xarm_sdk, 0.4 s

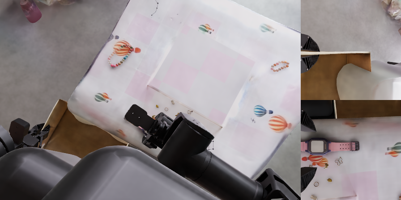R 203 44 72, 3 26 -97, 100 -8 1, 65. L 25 411 -60, 57 1 -82, 1 -100 0, 3. Camera 150 25 981, 15 8 -99, 46 -89 0
right.set_servo_cartesian([203.3, 44.5, 72.2, 179.7, -15.0, 85.4])
right.set_gripper_position(583)
left.set_servo_cartesian([25.0, 410.7, -60.2, -179.7, -34.7, 0.4])
left.set_gripper_position(31)

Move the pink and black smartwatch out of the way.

right.set_servo_cartesian([197.9, 41.8, 68.1, 180.0, -14.9, 85.1])
right.set_gripper_position(582)
left.set_servo_cartesian([33.3, 407.9, -61.0, -179.7, -34.6, -0.2])
left.set_gripper_position(0)
